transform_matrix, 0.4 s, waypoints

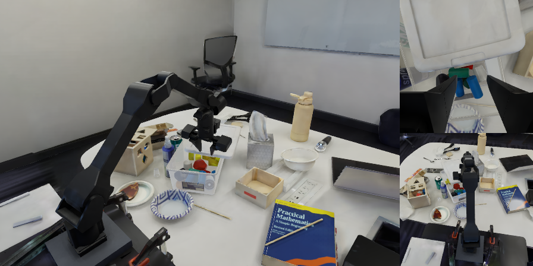R 507 108 155, 20 18 -96, 28 -95 -12, 46. Camera -104 -474 646, 63 64 -44, 70 -72 -3
matrix: 0.938 0.281 0.204 0.507 0.245 -0.952 0.182 0.108 0.245 -0.121 -0.962 0.155; gripper: 0.046

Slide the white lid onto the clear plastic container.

matrix: 0.934 -0.218 0.283 0.505 -0.304 -0.902 0.307 0.106 0.188 -0.373 -0.909 0.169; gripper: 0.047
